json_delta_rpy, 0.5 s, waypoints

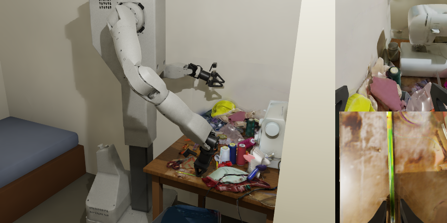R 447 -346 18, -28 12 -95, 13 99 9, 15. L 454 259 329, 94 3 -35, 2 -100 -2, 90. Base. Camera 745 -1813 894, -28 90 -34, 95 30 0

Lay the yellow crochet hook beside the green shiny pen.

{"right": {"position": {"x": 1.8, "y": 11.0, "z": 25.0}, "rotation": {"roll": 0.2, "pitch": -1.1, "yaw": -3.7}, "grip": 0.18}, "left": {"position": {"x": -0.1, "y": 0.1, "z": -0.9}}}
